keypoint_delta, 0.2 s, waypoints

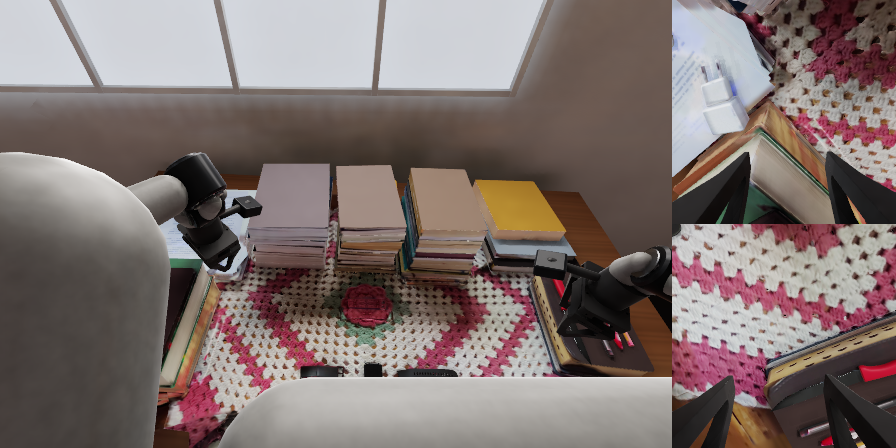R 399 521 281, -15 98 9, 49 0 87, 57. L -232 527 410, -4 99 9, 72 10 -69, 48. Base. Camera 672, 0 72 69, 100 0 0

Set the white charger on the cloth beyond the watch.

R500500501497500493501501502 L464496540513497490494505482 B500500500
